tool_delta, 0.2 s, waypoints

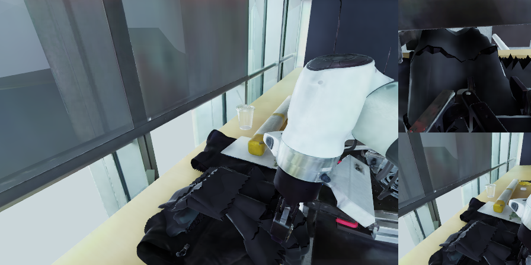R 144 373 294, -10 99 7, -56 0 -83, 49. Camera 444, -4 41 91, 100 9 0

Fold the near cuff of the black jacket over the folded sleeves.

R499502503500500500499
